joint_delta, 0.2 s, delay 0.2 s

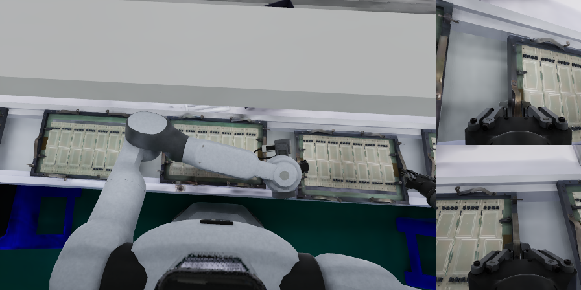R joints -35 -19 -51 95 93 -1 -18, 309 -622 76, 57 0 -82, 0 -100 0, 11. L joints 0 -91 66 -98 -137 -19 -69, 309 -271 68, 27 -40 -88, 5 -90 43, 21. Camera 123 -2 1022, 25 1 -97, 5 -100 0

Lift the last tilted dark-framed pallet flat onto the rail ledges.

R502499502499500500502489 L496500496499502501505479
